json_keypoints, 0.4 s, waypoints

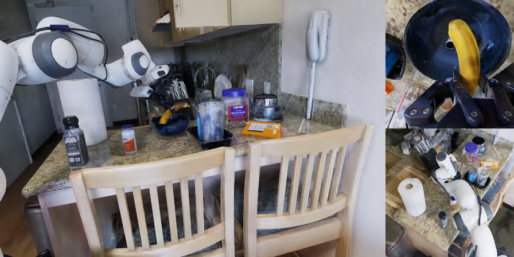R 831 -10 101, 37 -24 -90, 44 90 -6, 34. Camera -163 -574 347, 87 40 -29, 40 -92 -8
{"arm": {"points": [787.4, 18.8, 209.1, 819.4, -33.9, 102.7, 843.2, 14.2, 99.6]}}

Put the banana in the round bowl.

{"arm": {"points": [785.7, 20.6, 193.4, 817.6, -31.8, 86.8, 841.5, 16.4, 83.9]}}
